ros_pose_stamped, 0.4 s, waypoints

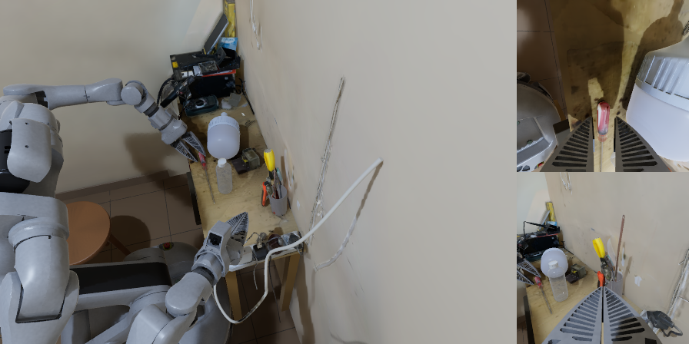R 420 -86 215, 65 66 -37, 71 -70 0, 0. L 386 346 27, 47 -44 -76, 83 -6 55, 33. Camera 267 -576 1100, 23 56 -80, 93 -38 0
right_pose: {position: {x: 0.4199, y: -0.0859, z: 0.2150}, orientation: {x: -0.765, y: -0.319, z: -0.517, w: 0.216}}
right_gripper: {position: 0.0000}
left_pose: {position: {x: 0.3861, y: 0.3463, z: 0.0269}, orientation: {x: 0.728, y: 0.594, z: 0.048, w: 0.340}}
left_gripper: {position: 0.0331}

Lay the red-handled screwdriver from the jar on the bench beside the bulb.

right_pose: {position: {x: 0.4200, y: -0.0861, z: 0.2153}, orientation: {x: -0.765, y: -0.318, z: -0.517, w: 0.216}}
left_pose: {position: {x: 0.3738, y: 0.3543, z: 0.0512}, orientation: {x: 0.733, y: 0.589, z: 0.054, w: 0.336}}
left_gripper: {position: 0.0357}
